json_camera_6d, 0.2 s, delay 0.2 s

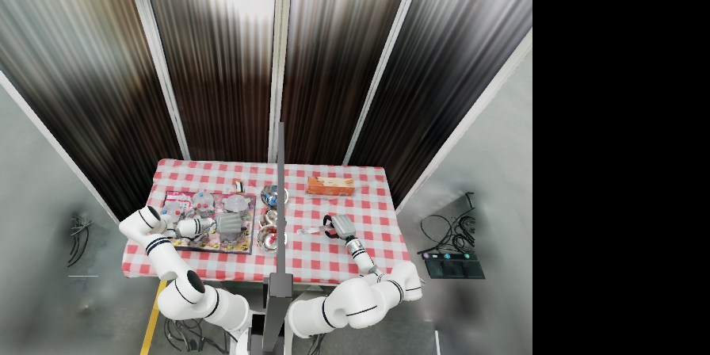R 258 222 1396, -75 26 61, -19 -96 19, 24, tips -22 99 110, -39 120 136, -35 88 77, -47 85 61, -66 89 51. L -149 215 1364, -4 39 92, 100 -3 6, 93, tips 9 76 135, 22 156 141, 29 86 94, 42 85 73, 60 88 60. Camera 1352, 2 -56 -83
{"right": {"position": [0.258, 0.222, 1.396], "rotation": [-0.635, -0.029, -0.772, -0.186, -0.964, 0.190], "gripper": 0.024, "thumb": [-0.022, 0.099, 0.110], "index": [-0.039, 0.120, 0.136], "middle": [-0.035, 0.088, 0.077], "ring": [-0.047, 0.085, 0.061], "little": [-0.066, 0.089, 0.051]}, "left": {"position": [-0.149, 0.215, 1.364], "rotation": [-0.048, -0.922, 0.385, 0.998, -0.028, 0.060], "gripper": 0.093, "thumb": [0.009, 0.076, 0.135], "index": [0.022, 0.156, 0.141], "middle": [0.029, 0.086, 0.094], "ring": [0.042, 0.085, 0.073], "little": [0.060, 0.088, 0.060]}}

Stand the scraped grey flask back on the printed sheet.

{"right": {"position": [0.258, 0.222, 1.396], "rotation": [-0.636, -0.028, -0.771, -0.186, -0.964, 0.189], "gripper": 0.000, "thumb": [-0.022, 0.099, 0.111], "index": [-0.039, 0.119, 0.135], "middle": [-0.035, 0.088, 0.077], "ring": [-0.047, 0.085, 0.061], "little": [-0.066, 0.089, 0.051]}, "left": {"position": [-0.149, 0.227, 1.381], "rotation": [-0.064, -0.918, 0.391, 0.997, -0.045, 0.057], "gripper": 0.069, "thumb": [0.009, 0.076, 0.135], "index": [0.022, 0.155, 0.141], "middle": [0.029, 0.086, 0.094], "ring": [0.042, 0.085, 0.073], "little": [0.060, 0.088, 0.060]}}
